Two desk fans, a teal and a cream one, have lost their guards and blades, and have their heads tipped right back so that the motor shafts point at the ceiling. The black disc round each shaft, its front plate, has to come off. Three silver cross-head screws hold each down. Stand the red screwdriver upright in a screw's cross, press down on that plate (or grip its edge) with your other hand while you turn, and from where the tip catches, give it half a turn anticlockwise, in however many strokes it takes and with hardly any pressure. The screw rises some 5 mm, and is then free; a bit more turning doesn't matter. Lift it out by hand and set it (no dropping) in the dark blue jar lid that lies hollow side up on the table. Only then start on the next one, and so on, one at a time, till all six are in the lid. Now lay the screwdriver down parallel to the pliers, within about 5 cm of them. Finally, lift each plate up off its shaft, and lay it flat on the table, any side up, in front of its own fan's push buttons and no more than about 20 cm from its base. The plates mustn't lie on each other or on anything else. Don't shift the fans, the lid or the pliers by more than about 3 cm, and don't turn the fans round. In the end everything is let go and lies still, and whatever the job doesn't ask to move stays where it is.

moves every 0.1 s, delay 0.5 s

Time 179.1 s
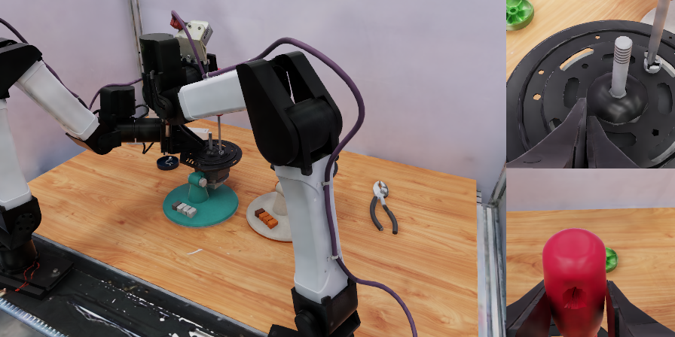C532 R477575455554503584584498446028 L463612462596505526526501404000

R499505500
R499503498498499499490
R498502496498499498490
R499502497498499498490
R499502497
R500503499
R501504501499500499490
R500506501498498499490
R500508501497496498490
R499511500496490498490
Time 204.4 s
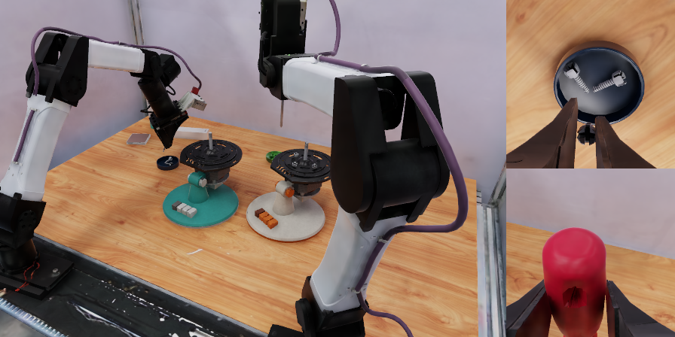C532 R513558452522503597597500478028 L436632499536591520540504408010

hold
hold
hold
hold
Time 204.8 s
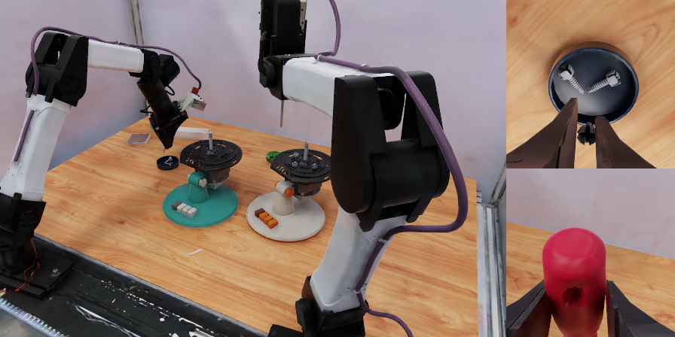C532 R513558452522503597597500478028 L436632498539591517537501407010

hold
hold
hold
hold
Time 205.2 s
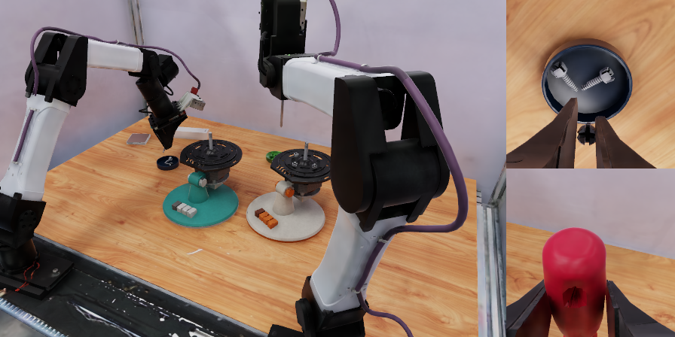C532 R513558452522503597597500478028 L436632498540591515536500407010

R504500499500508500490 L500506502
R508501498500516500490 L499512504
R512501497500523500490 L499517504
R514500495500527501490 L499520504
R518498494501530501490 L499519504
R521495492502532501490 L498518502
R522496491502533501490 L498516502
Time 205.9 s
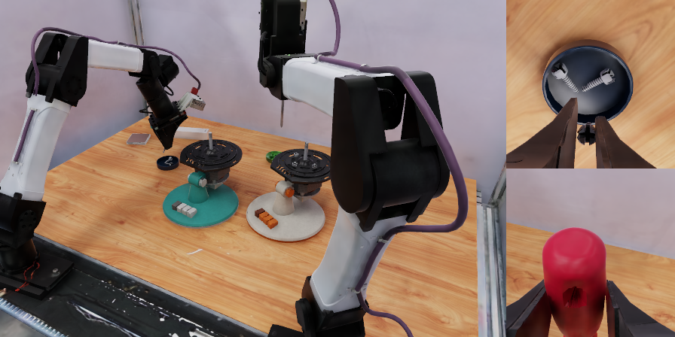C532 R514558452526504596597500474028 L436632498539591515536499407010

R521497490502533501490 L498514501
R521498489502533501490 L498510501501500500510
R520499488502532501490 L498508501501500500510
R517505487501528501490 L498506501501500500508
